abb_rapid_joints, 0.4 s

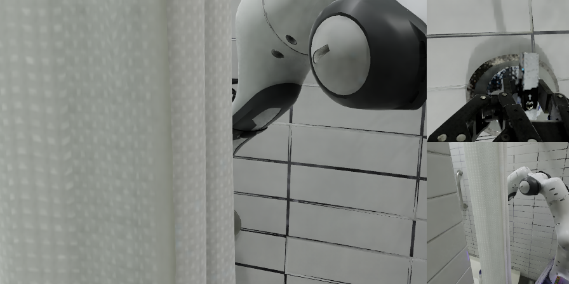R joints 4 29 -14 -88 -81 136 112, 798 -240 374, 49 -80 -33, 87 49 10, 35. Camera -85 564 637, 68 -68 -25, -71 -71 0
MoveAbsJ [4.0,28.9,-14.3,-87.6,-81.1,136.4,112.2], vmax, fine, tool0;
g_MoveTo 35.2;

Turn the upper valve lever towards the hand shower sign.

MoveAbsJ [3.9,29.6,-13.9,-86.4,-79.3,134.9,107.7], vmax, fine, tool0;
g_MoveTo 0.0;
